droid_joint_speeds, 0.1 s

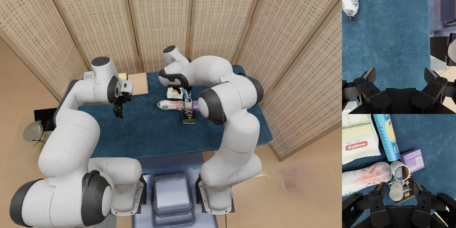R joints 13 16 9 -114 -17 118 4, 528 -93 182, -9 -28 -96, -29 -91 29, 51. L joints 0 -40 1 -154 -1 112 46, 326 244 309, -1 -3 -100, -100 1 1, 85. Camera -196 -1 1126, 51 -1 -86, -2 -100 0

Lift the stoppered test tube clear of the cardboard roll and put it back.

[0.00, -0.01, 0.00, -0.01, -0.02, 0.02, 0.01, 0.41, 0.00, 0.00, 0.00, 0.00, 0.00, 0.00, 0.00, 0.00]
